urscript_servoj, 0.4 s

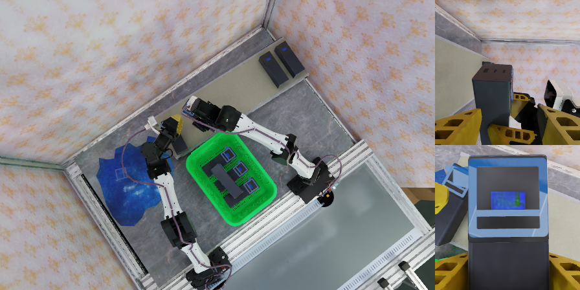R joints 24 130 139 -73 5 8, 489 -103 202, 44 11 -89, 25 -97 0, 55. L joints -15 134 104 26 56 -88, 536 -21 221, 27 -96 -5, 3 -4 100, 51. Camera 241 35 1424, 10 -9 -99, -66 -75 0
servoj([0.4255, 2.2624, 2.4326, -1.2708, 0.0844, 0.1336]) # right
rq_move(104) # right
servoj([-0.2629, 2.3318, 1.8106, 0.4547, 0.9762, -1.5336]) # left
rq_move(115) # left

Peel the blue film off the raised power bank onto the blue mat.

servoj([0.4255, 2.2605, 2.4425, -1.2773, 0.0835, 0.1275]) # right
rq_move(219) # right
servoj([-0.2786, 2.3425, 1.8501, 0.4335, 0.9599, -1.5332]) # left
rq_move(112) # left
